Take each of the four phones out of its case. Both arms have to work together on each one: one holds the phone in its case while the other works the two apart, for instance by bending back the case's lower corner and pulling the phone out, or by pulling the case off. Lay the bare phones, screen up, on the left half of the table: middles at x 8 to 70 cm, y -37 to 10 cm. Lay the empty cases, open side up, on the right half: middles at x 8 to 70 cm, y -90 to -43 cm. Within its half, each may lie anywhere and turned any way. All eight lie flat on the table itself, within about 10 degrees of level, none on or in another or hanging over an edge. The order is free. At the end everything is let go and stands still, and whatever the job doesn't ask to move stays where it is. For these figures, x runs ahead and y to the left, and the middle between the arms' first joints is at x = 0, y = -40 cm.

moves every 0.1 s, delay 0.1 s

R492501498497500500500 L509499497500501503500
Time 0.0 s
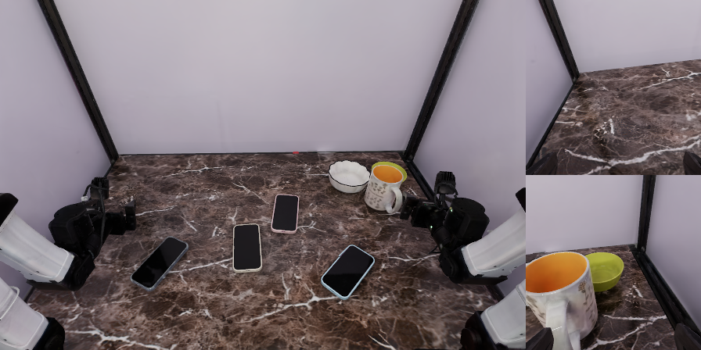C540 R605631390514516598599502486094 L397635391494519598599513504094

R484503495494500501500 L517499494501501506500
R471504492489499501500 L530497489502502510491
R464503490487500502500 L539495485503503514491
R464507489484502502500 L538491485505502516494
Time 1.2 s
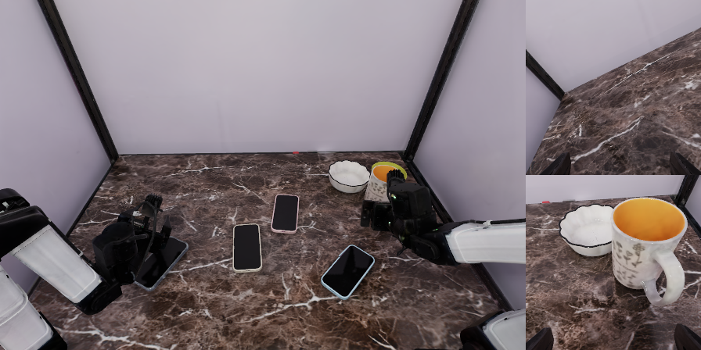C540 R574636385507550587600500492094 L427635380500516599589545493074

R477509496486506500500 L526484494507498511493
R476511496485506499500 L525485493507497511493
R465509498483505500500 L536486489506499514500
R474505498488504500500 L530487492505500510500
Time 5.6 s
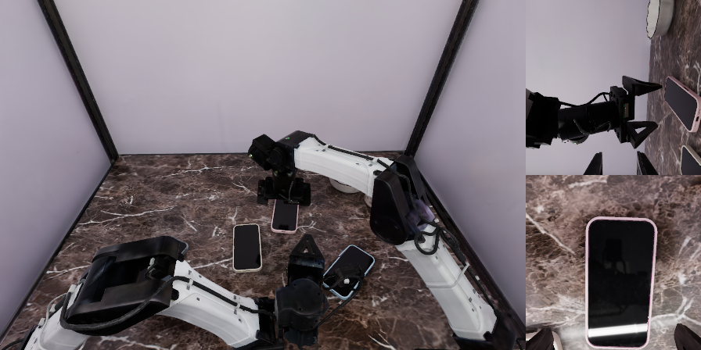C540 R512646397505595531599498490094 L521625349519500598500600500026

R500497501 L505500494
R500496502 L505500494
R500497502 L505500495
R499496502 L503500497
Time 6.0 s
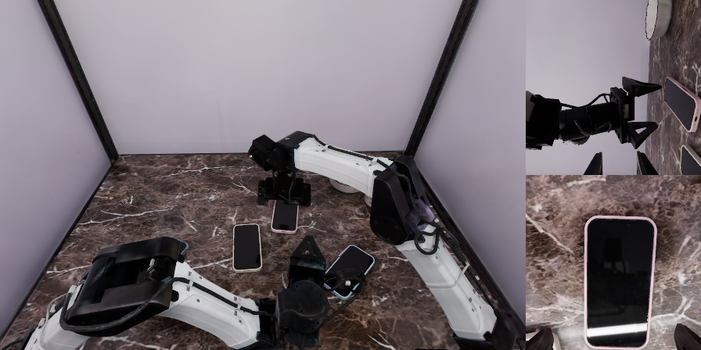C540 R512646397506595531599497490094 L522625348519500598499600500026

R499496502
R499497502
R499497502
R499497502
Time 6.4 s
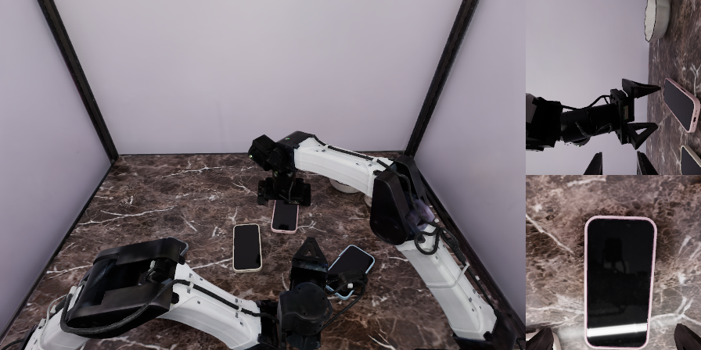C540 R512646397506595531599498490094 L522625347520500598498600500026

R499497502
R500497501
R502504509501502500500
R504510516500503500500
R507519523500504500500
R509531524499505498500
R515546521495505495500
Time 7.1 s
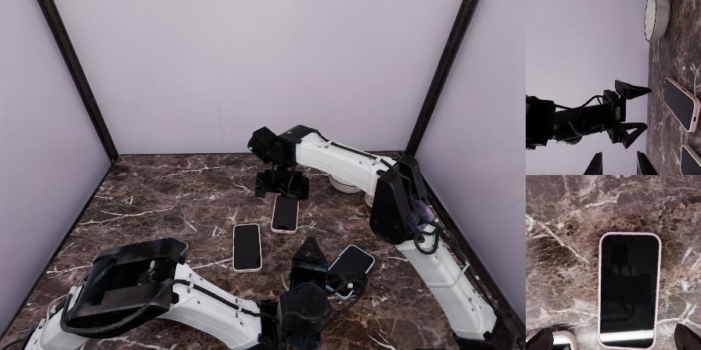C540 R510642402501593536599503488094 L522625347520500598498600500026

R513548515495504495500
R510542510495502495500
R507535506496501496500
R506535506496501497500
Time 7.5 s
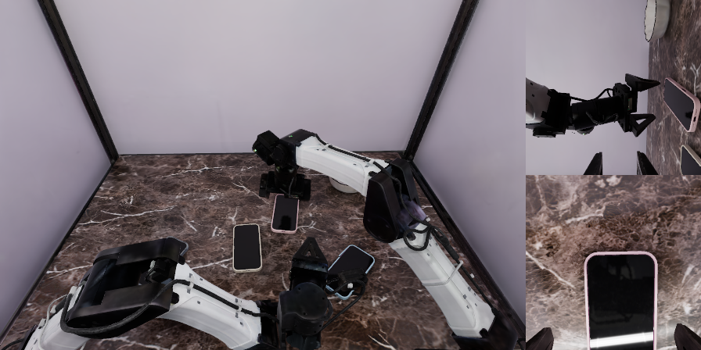C540 R513648406504594534599501485094 L522625347520500598498600500026

R505535505496501497500
R505535505496501497500
R506535505496500497500
R506535505497500497500
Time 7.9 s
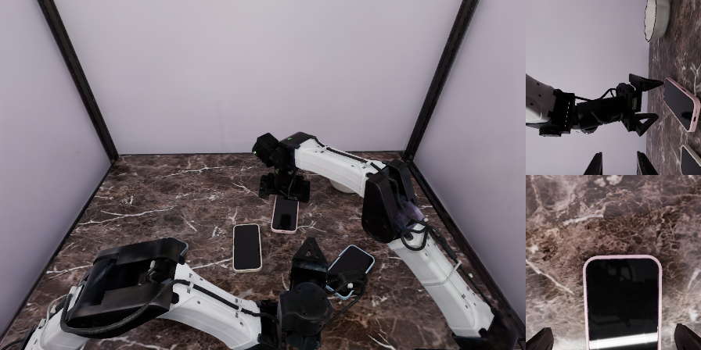C540 R513651407504594534599501484094 L522625347520500598498600500026

R506535505496500497500
R507535502496500496500
R507534500495500496500
R507532499495500496500
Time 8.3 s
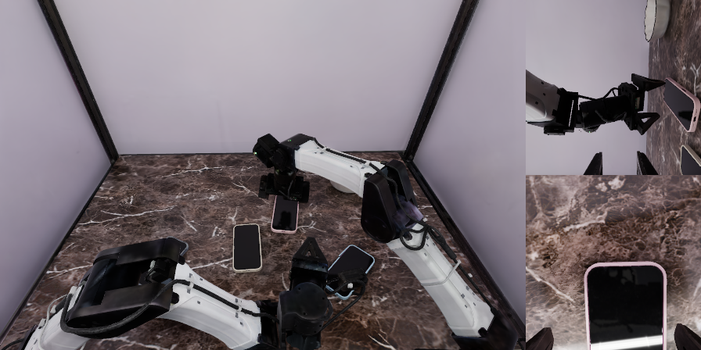C540 R512652408503593535599503484094 L522625347520500598498600500026

R508532498495500495500
R508532498495500495500
R508532498494499495500
R508529498495499495500
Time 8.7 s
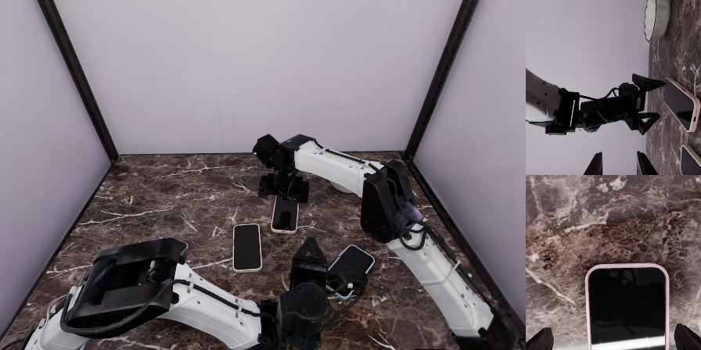C540 R512654409504594535599502484094 L522625347520500598498600500026

R507521498496500496500
R503506498
R500497499
R500497499
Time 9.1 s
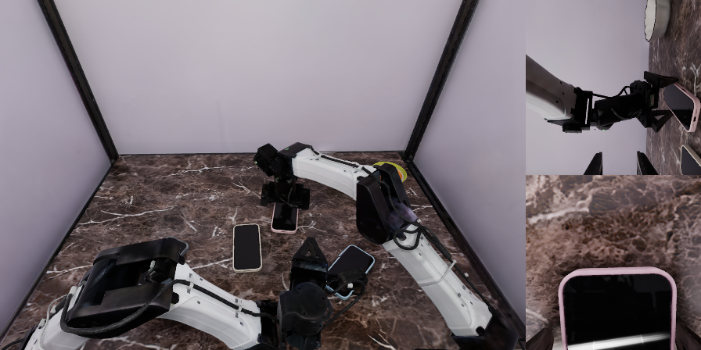C540 R514661408507595531599498484094 L522625347520500598498600500026

R500497499
R500497499
R500497499
R500497499
R500498500
R500498501
R499498502
R499498502
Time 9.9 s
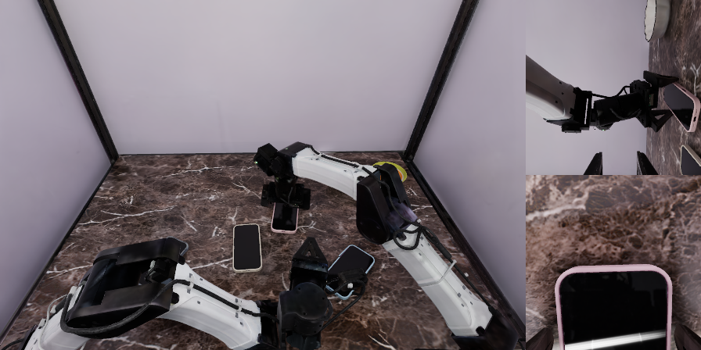C540 R515660408508595531599497484094 L522625347520500598498600500026

R499499501
hold
hold
R499500501500500501461
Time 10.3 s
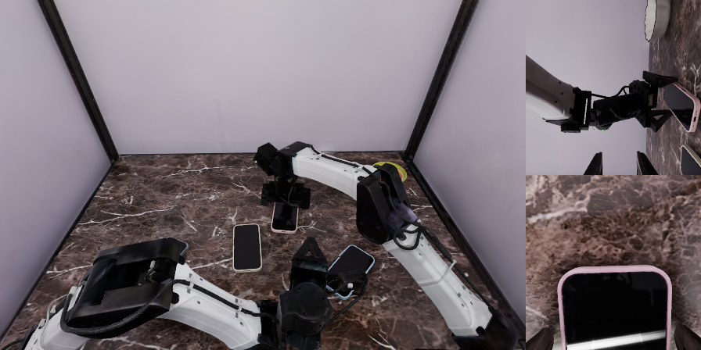C540 R515660408508595531599497484094 L522625347520500598498600500026

R499500501500500501461
R499500501500500501475
R498500500500499501482
R498500500500499501482
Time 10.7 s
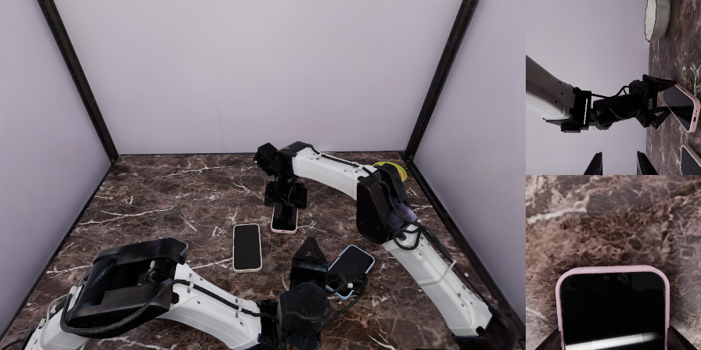C540 R515660408508595531599497484075 L522625347520500598498600500026

R499501500500499501482
R500492498 L501500501
R501484497 L502500501
R504470493500500501490 L503500502
R507456489500501501490 L503501502
R509447487 L502501503
R517444480501509501490 L503502504
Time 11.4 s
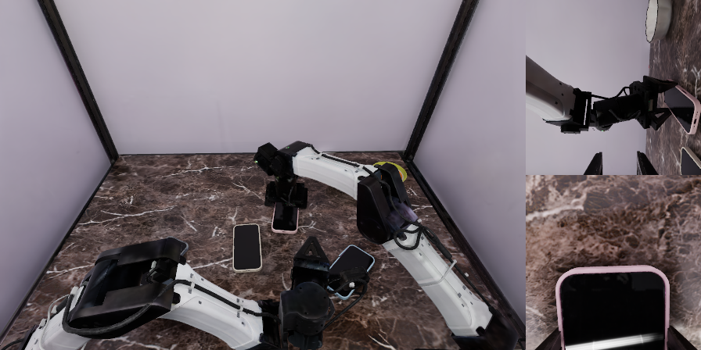C540 R516659407509595530599496484075 L523624347520500598499600500026

R522444477503517503490 L505502505
R527452473504524503490 L507503507
R531461472504528502490 L508504508
R531470473504530501490 L508505509500500503500
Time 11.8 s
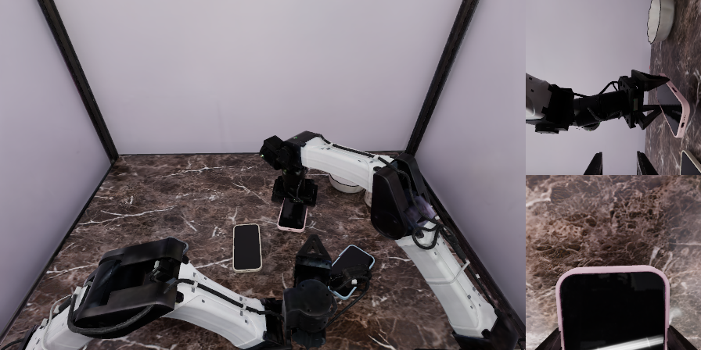C540 R522650400513596527596495472075 L524624349519500598501600500026

R531476473504530501490 L509505509500501504500
R531477473504531501490 L510506509500501504500
R531475472505531501490 L510506509500502504500
R530473474506531501490 L509507508500502505500
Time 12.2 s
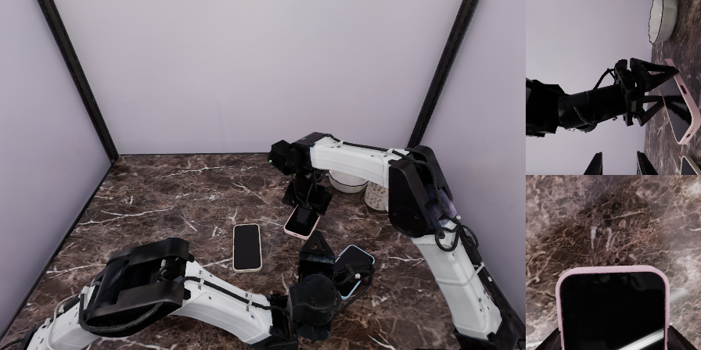C540 R530648392520595522586494449075 L526624351517499599502600500026

R531473473506531500490 L508507508500502505500
R531475473505531500490 L507507507500502505500
R531478473504529499490 L506506506500503504500
R527480477503524498490 L505506504500503504500
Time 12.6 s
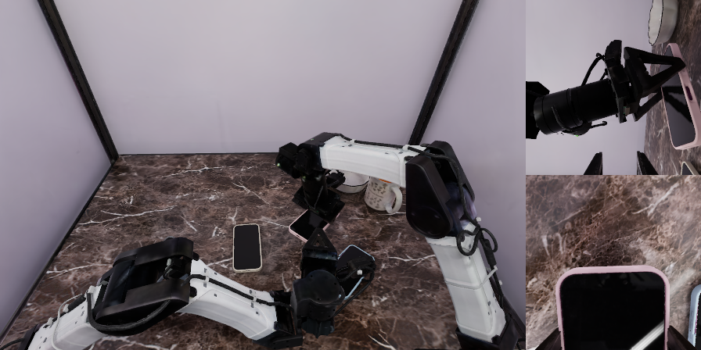C540 R538645384525595518567496426075 L528625354517499599502600500026

R525481480503521498490 L504506503500503504500
R522481483503518498490 L504506503500502504500
R522482483503516498490 L504506502500502504500
R520481485502513498490 L504505503500502504500
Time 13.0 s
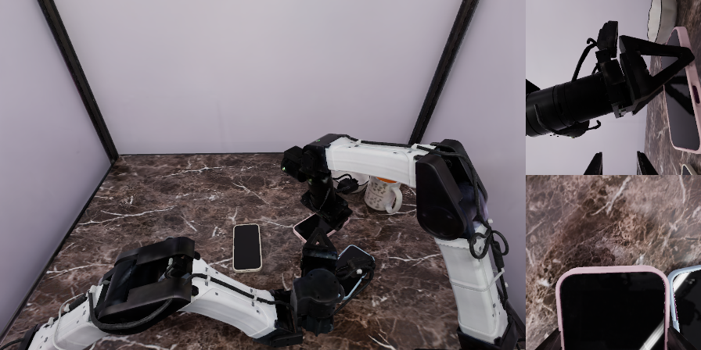C540 R542645380528595515556497417075 L528626355517499599501600500026

R518482487502511498490 L504504502500502504500
R517482488502510498490 L504503503500502503500
R518484487501510498490 L504503502500502503500
R519484487501511497490 L503504502499502503500
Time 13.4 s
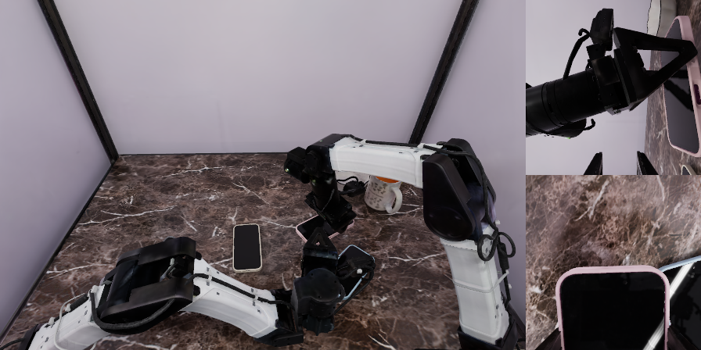C540 R544644378529595514549498413075 L528626355517499599501600501026

R518484488501510497490 L503504502499502503500
R515484489501508498490 L503504502500502503500
R514484490501506498490 L503502502
R512484492501504498490 L502501501
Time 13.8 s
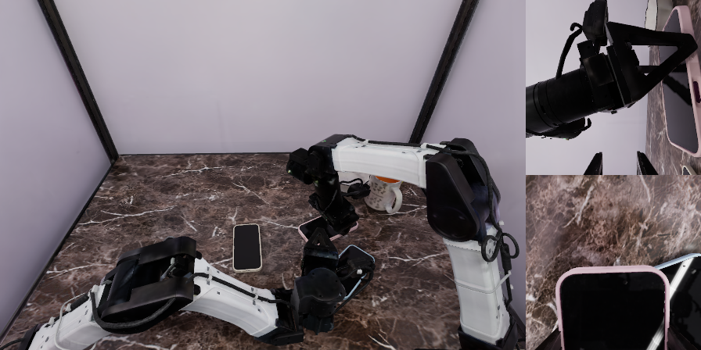C540 R545644377530595512544498410075 L529627356518500598499600500026

R511484493501504498490
R511485493500503498490
R511486493500503497490
R510487494500502497490
